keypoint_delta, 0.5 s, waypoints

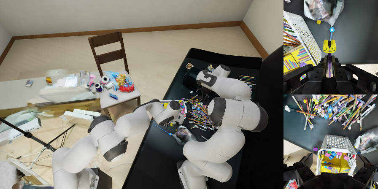R 427 1065 689, -24 97 -2, 9 0 -100, 85. L 172 1161 511, -2 100 9, -46 7 -89, 7. Camera 1369, -2 83 56, 100 3 0

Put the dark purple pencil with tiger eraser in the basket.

R500500500501500495500500504 L473427608627472474611473466
